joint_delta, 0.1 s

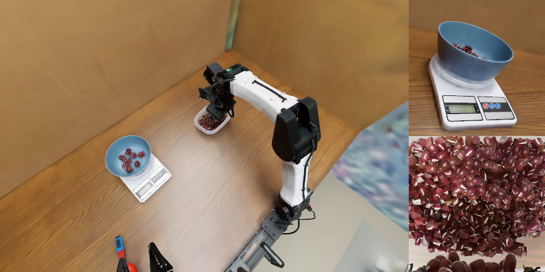R joints -10 119 103 -67 -2 -14, 431 -320 116, 15 0 -99, 8 -100 2, 40. L joints -7 1 1 -4 14 -19, 232 177 181, 93 -36 -9, -31 -88 35, 89. Camera 152 25 766, 33 -33 -88, -68 -73 1

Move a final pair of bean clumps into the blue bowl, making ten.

R537472485519485516497
